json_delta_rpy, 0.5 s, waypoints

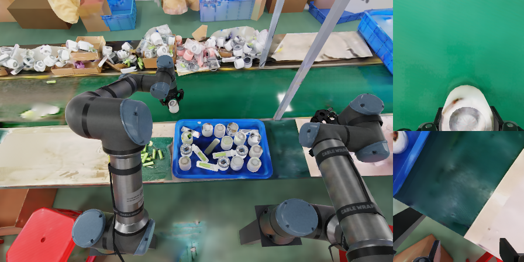R 260 -532 173, 0 0 -100, 51 -86 0, 71. L 645 98 37, 0 0 -100, 34 -94 0, 56. Camera -98 -22 975, 51 -1 -86, -5 -100 -2

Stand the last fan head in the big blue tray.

{"right": {"position": {"x": 0.1, "y": 0.0, "z": 0.0}}, "left": {"position": {"x": -4.0, "y": -3.5, "z": 59.7}, "rotation": {"roll": 0.0, "pitch": 0.5, "yaw": -1.3}, "grip": 0.44}}
